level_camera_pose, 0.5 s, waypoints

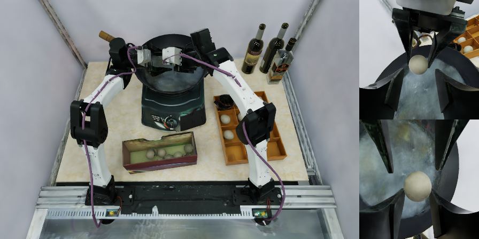R -24 689 651, -69 56 46, 4 -61 79, 41. L -70 664 634, 100 -2 4, 4 47 -88, 58. Camera 959, -3 88 48, 100 4 0
R494672413431556546504439579041 L482666408600498504504547412058

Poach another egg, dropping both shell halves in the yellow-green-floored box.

R494672413431556546504439579030 L487668410600498505506546412058
